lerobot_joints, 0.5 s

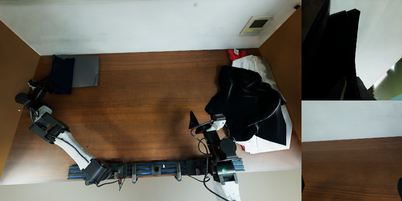R joints 2 0 0 -5 -5 8, 241 -218 184, 98 15 -10, 14 -98 -14, 98. L joints 49 179 141 52 72 -116, 535 631 73, 92 -38 7, 2 23 97, 10. Camera 71 25 795, 37 -1 -93, -4 -100 0
{"right_j1.pos": 2.5, "right_j2.pos": 0.5, "right_j3.pos": 0.0, "right_j4.pos": -5.3, "right_j5.pos": -5.3, "right_j6.pos": 7.7, "right_grip.pos": 100, "left_j1.pos": 48.9, "left_j2.pos": 178.9, "left_j3.pos": 141.1, "left_j4.pos": 51.7, "left_j5.pos": 71.6, "left_j6.pos": -115.7, "left_grip.pos": 10}

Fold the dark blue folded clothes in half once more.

{"right_j1.pos": 2.5, "right_j2.pos": 0.5, "right_j3.pos": 0.0, "right_j4.pos": -5.3, "right_j5.pos": -5.3, "right_j6.pos": 7.7, "right_grip.pos": 100, "left_j1.pos": 48.7, "left_j2.pos": 179.1, "left_j3.pos": 141.9, "left_j4.pos": 51.9, "left_j5.pos": 71.2, "left_j6.pos": -115.6, "left_grip.pos": 0}
